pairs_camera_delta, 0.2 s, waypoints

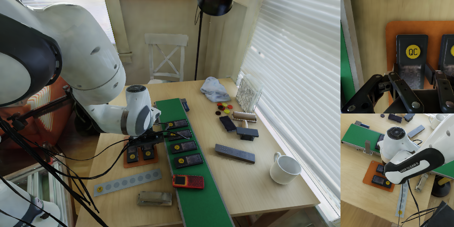R -109 166 800, 3 74 67, -98 15 -12, 50. Camera 679, -2 -74 -68

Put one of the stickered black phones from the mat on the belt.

position x=+0 y=-4 z=-4 grip=-20
